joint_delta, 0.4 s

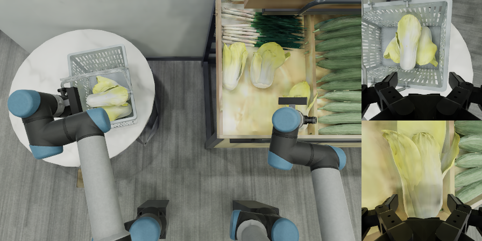R joints -188 -102 120 -127 -121 -8, 445 -333 289, 20 -54 -81, -16 -84 52, 80. L joints -162 -90 96 -107 -99 94, 475 532 329, 24 -9 -97, -95 -24 -21, 85. Camera 220 139 1197, 23 0 -97, 1 -100 0

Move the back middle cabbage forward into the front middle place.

R564501339695552579505 L500500500500500500501
